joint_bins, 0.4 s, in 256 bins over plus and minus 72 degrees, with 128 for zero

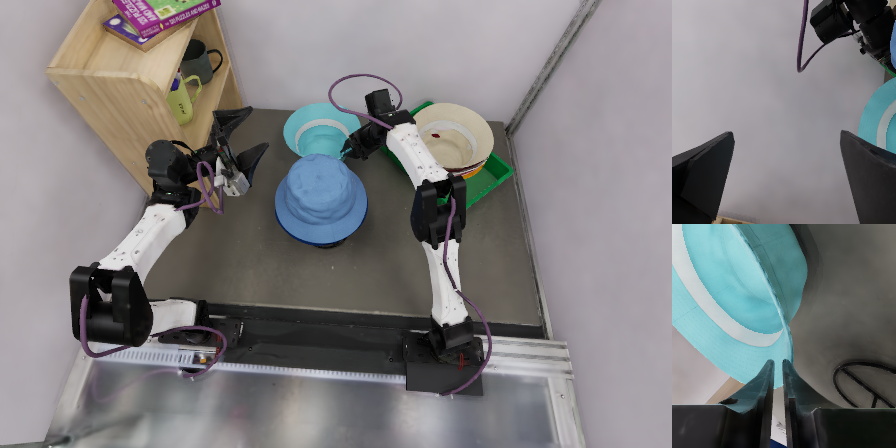R joints 21 135 127 -49 -12 70, 514 -34 129, 40 39 -83, -59 -58 -56, 6. L joints -3 71 47 42 60 60, 364 159 365, 45 -88 14, -18 -24 -96, 86. Camera -164 -47 958, 47 3 -88, 7 -100 0

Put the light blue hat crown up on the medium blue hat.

128 128 128 128 128 128 0 128 128 128 128 128 128 255
